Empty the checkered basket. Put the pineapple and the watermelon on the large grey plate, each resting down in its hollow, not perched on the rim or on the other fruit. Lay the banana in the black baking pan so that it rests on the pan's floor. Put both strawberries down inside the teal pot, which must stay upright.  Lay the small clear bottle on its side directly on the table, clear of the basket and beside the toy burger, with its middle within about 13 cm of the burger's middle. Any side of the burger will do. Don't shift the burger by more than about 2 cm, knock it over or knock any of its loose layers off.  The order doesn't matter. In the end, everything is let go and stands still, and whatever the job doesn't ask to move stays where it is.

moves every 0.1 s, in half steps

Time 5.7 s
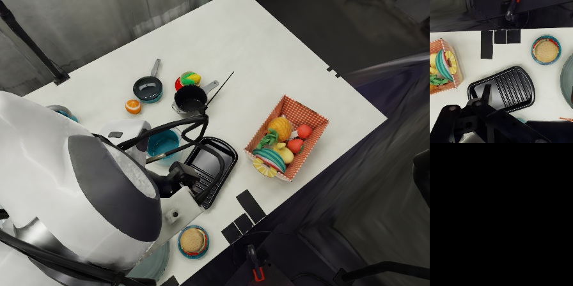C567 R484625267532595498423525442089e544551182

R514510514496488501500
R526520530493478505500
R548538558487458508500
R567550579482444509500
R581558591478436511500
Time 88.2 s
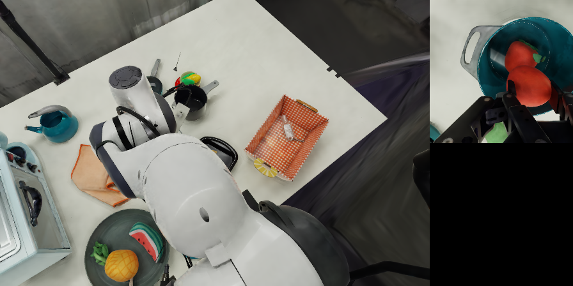C567 R454696330498600499466499406040e510578238

R511486479501418496490
R513486480501418494490
R513486482501418494490
R513488484501420496490
R511490483501422496490
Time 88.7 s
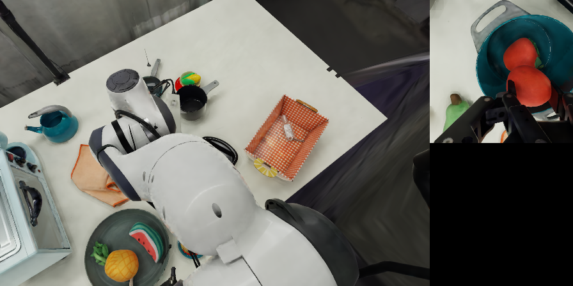C567 R453696327499600499515499401040e513577238

R512492486503422496490
R510502485503434496490
R508512487503446496490
R507510491502464498490
R507506497502478498490
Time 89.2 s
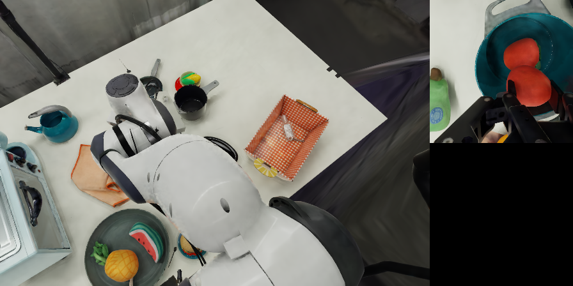C567 R453698325500600498547498412040e514577239

R506502501504488499490
R508500503504492499490
R508500503504494499490
R508498503504494499490
R508498503
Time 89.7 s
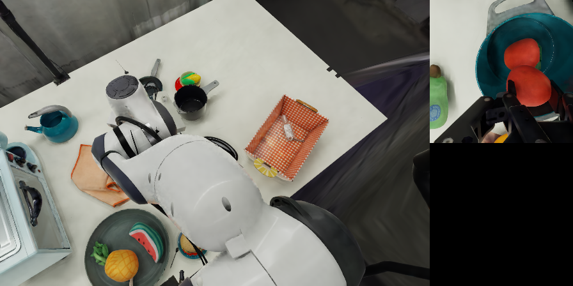C567 R453698325500600499550499413040e515577239

R506498501
R506498501
R504498501
hold
hold
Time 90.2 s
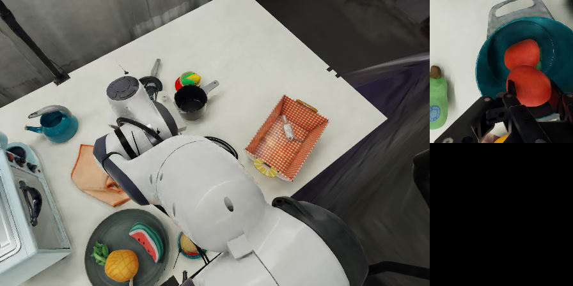C567 R454698325500600500551500414040e515577239

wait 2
R508500503
R515502506
R525502512
R530500515
R532498517
R532498519
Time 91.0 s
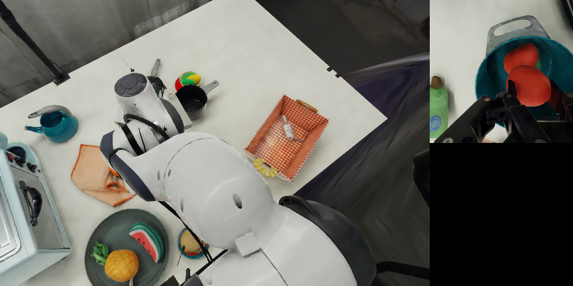C567 R459698327500600500551500414040e517576239

R530498519
R530498519
R520498513
R511498508
R504486503
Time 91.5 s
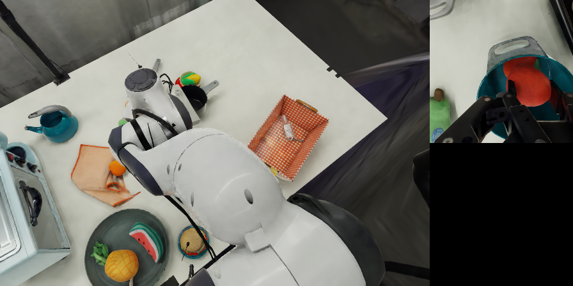C567 R463698330500600500551500414040e519576240

R498476500
R485474492
R476476486
R471482479
R469490477
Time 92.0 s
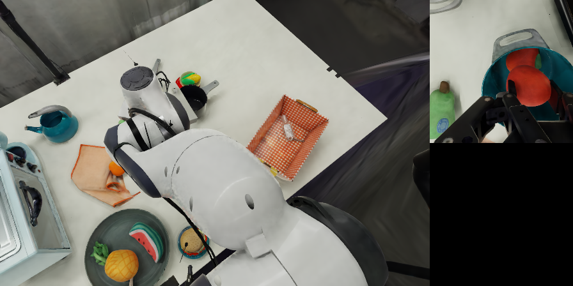C567 R461695330499600501552502415040e518575239

R471496477
R475498480494504497490
R476500482496506497490
R476500484496506497490
R474500486496508497490
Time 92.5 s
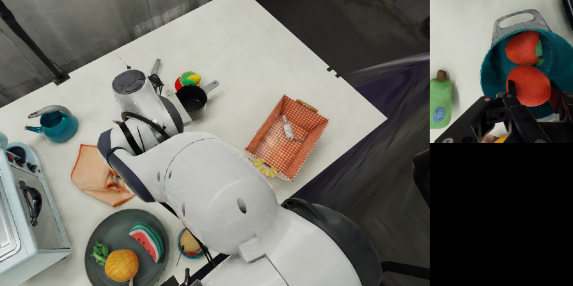C567 R457695327500600501554501416040e517575238

R480500487496508497490
R483500491496508497490
R489500494496506497490
R491500495496506497490
R490500497496506497490
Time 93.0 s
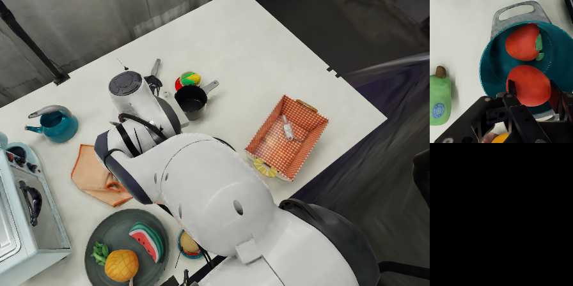C567 R456695326500600501553501415039e517575238

R490500497496506497490
R490500499498506500490
R491498503
R493500505
R495502505
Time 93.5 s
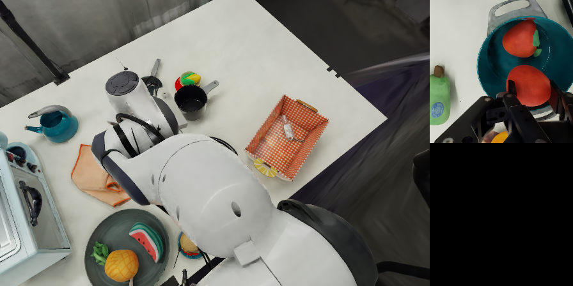C567 R455694325500600500551500414039e516575238

R497504506
R497506504
R498506502
hold
hold
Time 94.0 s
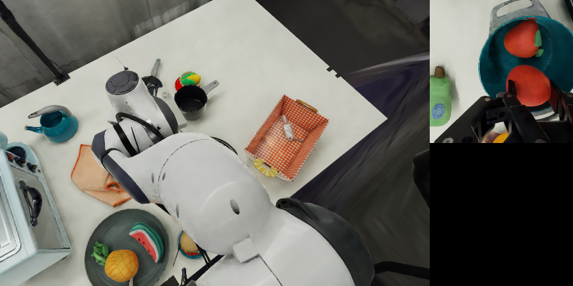C567 R455695326500600499551499414039e516576238

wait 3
R500514500
R500528500
R502536500
R500536502
R499532504
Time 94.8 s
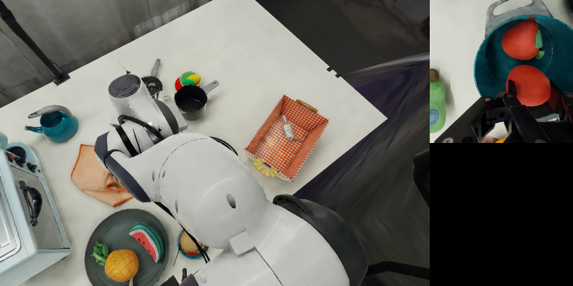C567 R455699325501600498551498414039e515578240

R499528506
R499524506
R499522506
R499522506
R499522506
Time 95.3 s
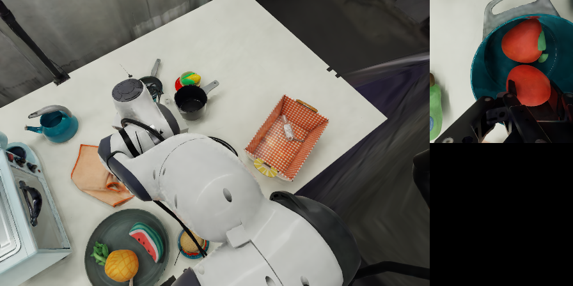C567 R455703325500600498551498414039e515579241

R499516506504500501517
R501512506504500499517
R501508506504500499517
R501504508504500501510
R501504508
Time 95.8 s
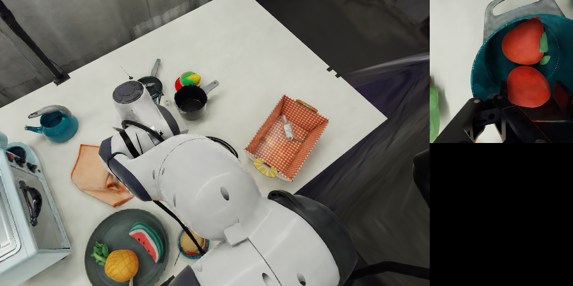C567 R455704325500600498551498414056e514580241

R501502508
R501504506
R501502504
hold
hold
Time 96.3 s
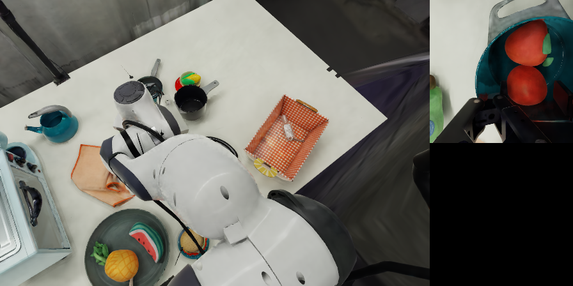C567 R455705326500600499550499414056e514580242

hold
hold
hold
hold
hold
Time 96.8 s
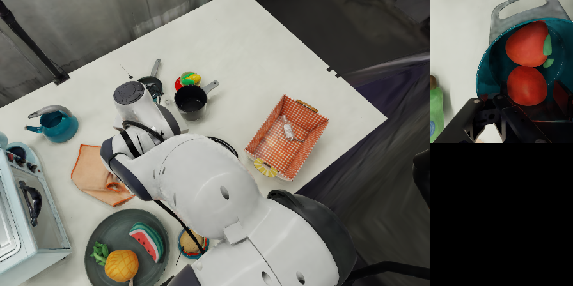C567 R455705326500600499551499414056e515580241

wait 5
R500470498
R500440498
R500398498
R503364494
R515336492
R528320490
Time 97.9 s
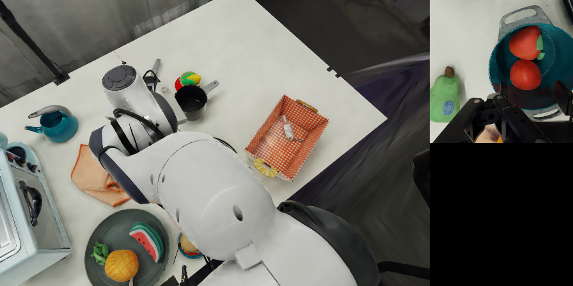C567 R455688328501600502550502414056e517574236

R558352491496514501500
R582388492495530505500
R600434493495548507500
R613464491495560509500
R623482490497568510491
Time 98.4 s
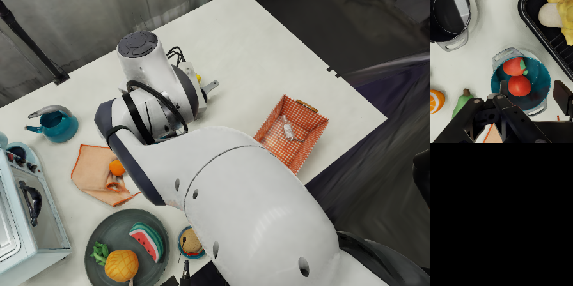C567 R471670331500600503528503404054e524565228

R626486493500572510491
R632486494502572510494
R636486494502574512500
R638486495504574513500
R638486496504574513500
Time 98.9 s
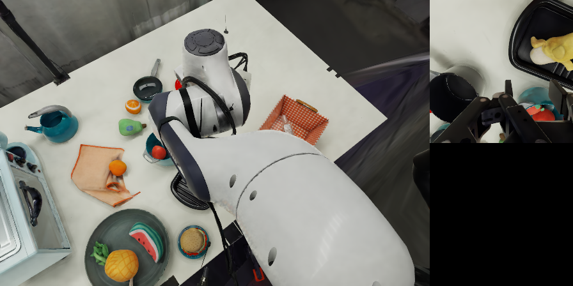C567 R499670335499600507481506402047e531561223

R634488496504574513500
R630490497504572513500
R626492499504572513500
R623494500504572513500
R619496502506574513500
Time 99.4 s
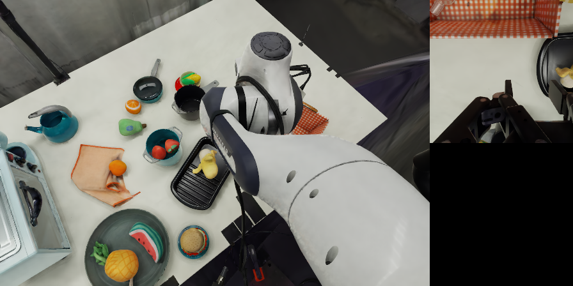C567 R526670337499599511438508422047e537559221

R615496503506574511500
R629502505506568511500
R642506509504564511500
R650510512504560511500
R653518517504558511500
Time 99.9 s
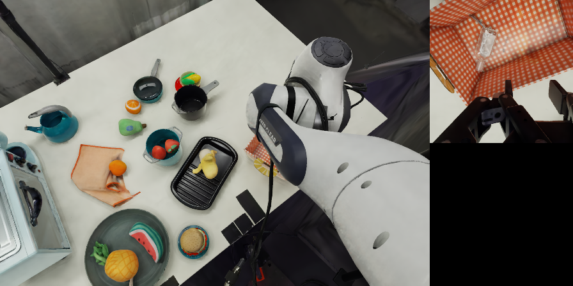C567 R555671339501599515411508456047e542559221

R623522518504548511500
R596524521503540509500
R549518522501524506500
R517508523501514506500
R497502522501506506500
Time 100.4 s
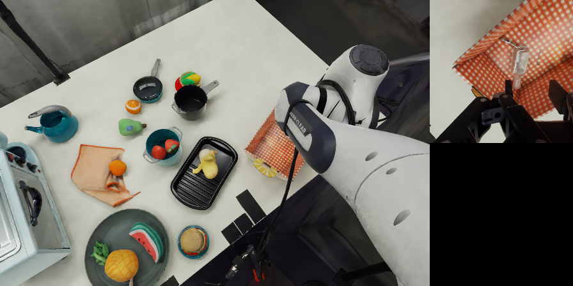C567 R571674339502599517403506475047e545560224

R493498519501504506500
R493498517
R494500515
R494500511
R497502508
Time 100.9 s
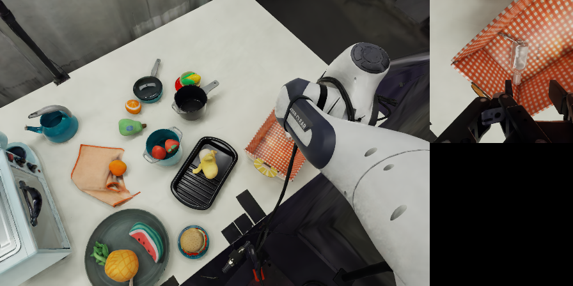C567 R570674342501598518403505477047e545561225

hold
hold
R501500496
R501498494
R501498494
